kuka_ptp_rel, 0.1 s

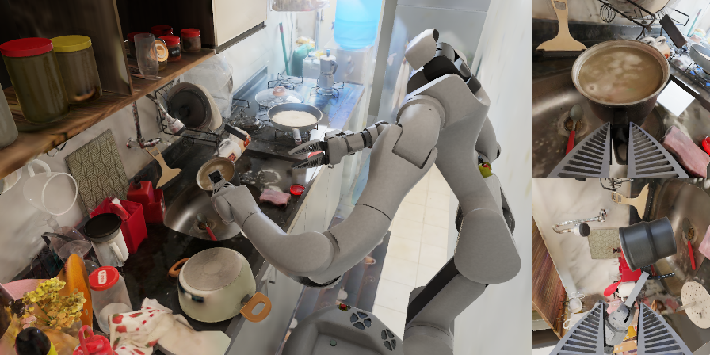R joints -98 5 29 -137 119 -60 -19, 357 -113 211, 78 60 -15, -17 -3 -98, 43. L joints 29 57 36 -109 -70 39 -15, 541 31 107, 40 -73 -55, -69 -64 35, 20. Camera 15 1003 934, 30 -77 -56, -93 -37 0

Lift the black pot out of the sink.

R: PTP_REL {A1 -0.18, A2 -0.35, A3 -0.16, A4 -0.04, A5 -0.07, A6 0.37, A7 0.29}
R: GRIP(44.8)
L: PTP_REL {A1 3.29, A2 0.23, A3 -2.51, A4 -0.23, A5 -4.71, A6 -1.07, A7 1.53}
L: GRIP(0.0)
